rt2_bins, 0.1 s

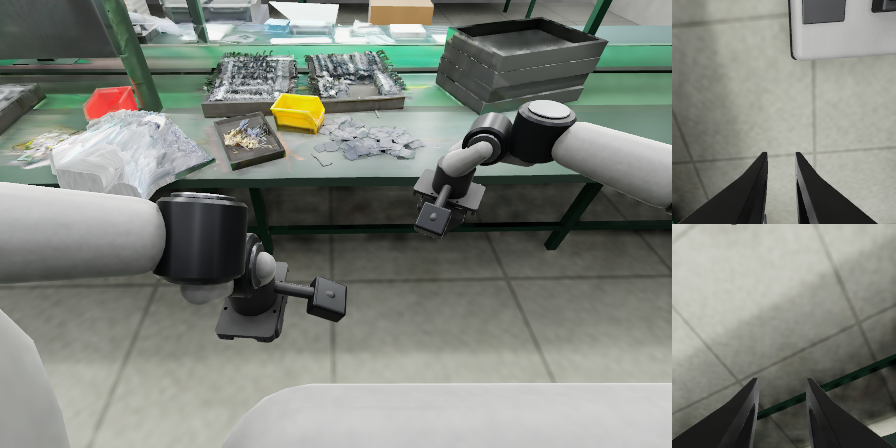R 478 -123 101, -1 1 -100, 49 87 0, 30. L 276 158 103, -1 0 -100, -100 7 1, 17. Base. Camera 64 62 535, 70 0 -72, 0 -100 0

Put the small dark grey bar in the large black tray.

0 128 128 128 128 128 128 170 128 128 128 128 128 128 205 131 128 128
